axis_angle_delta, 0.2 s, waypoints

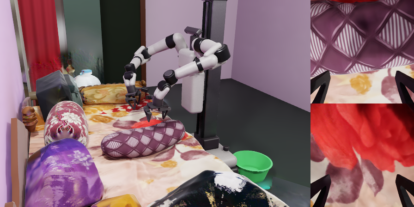R 387 9 168, -20 15 -97, 55 83 1, 89. L 362 298 187, 4 -15 -99, -99 -13 -2, 89. Camera 897 1687 819, -33 -88 -34, -93 36 0

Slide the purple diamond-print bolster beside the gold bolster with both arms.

right position: 1.5 3.4 0.2; rotation: 0.34 0.24 -0.91 5.5
left position: 0.7 2.0 -0.2; rotation: -0.77 0.06 0.64 2.1
